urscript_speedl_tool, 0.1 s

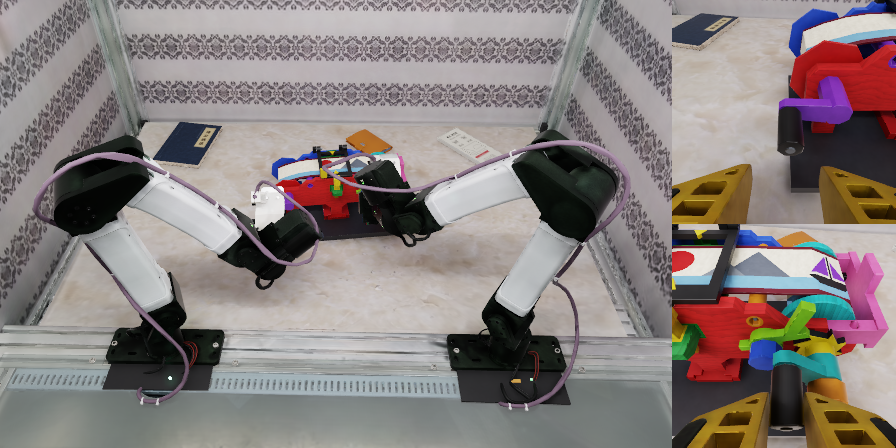R 86 709 824, -11 50 86, 99 1 12, 16. L -130 727 770, -10 36 93, 100 2 10, 33. Camera 820, 0 69 73, 100 0 0

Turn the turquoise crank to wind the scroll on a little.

speedl(in_tool([-0.016, 0.011, -0.005, 0.04, -0.08, -0.05]), a=5) # right
rq_move(229) # right
speedl(in_tool([0.000, 0.000, 0.000, 0.00, 0.00, 0.00]), a=5) # left
rq_move(163) # left
